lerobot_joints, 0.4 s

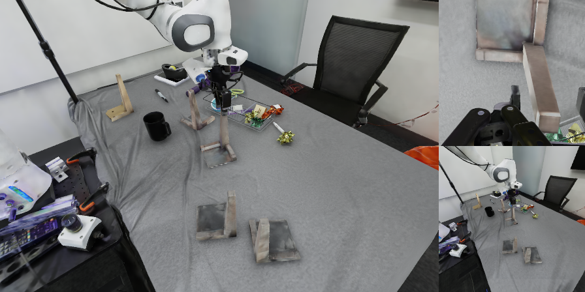R joints -18 31 5 -101 -7 132 6, 643 -157 171, -1 -3 -100, 29 96 -3, 56. Camera 263 -713 611, 40 62 -68, 81 -59 -6
{"j1.pos": -18.0, "j2.pos": 31.1, "j3.pos": 5.5, "j4.pos": -100.8, "j5.pos": -6.7, "j6.pos": 132.0, "j7.pos": 6.3, "grip.pos": 63}

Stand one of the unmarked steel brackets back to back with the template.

{"j1.pos": -18.8, "j2.pos": 31.4, "j3.pos": 6.1, "j4.pos": -100.3, "j5.pos": -6.9, "j6.pos": 131.8, "j7.pos": 6.7, "grip.pos": 63}
